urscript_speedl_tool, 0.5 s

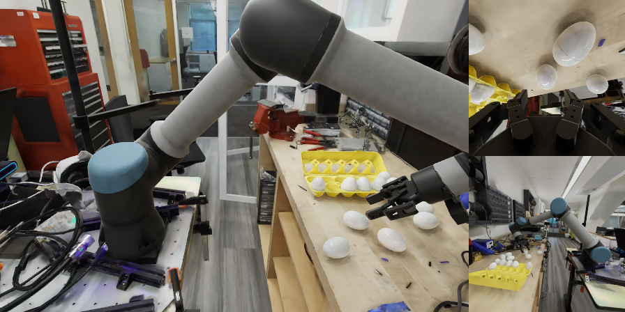R 355 378 496, -63 71 32, -46 0 -89, 60. Camera 455, 1 44 90, 100 -2 0

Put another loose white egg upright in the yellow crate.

speedl(in_tool([0.023, 0.000, 0.056, 0.00, 0.00, 0.00]), a=5)
rq_move(76)
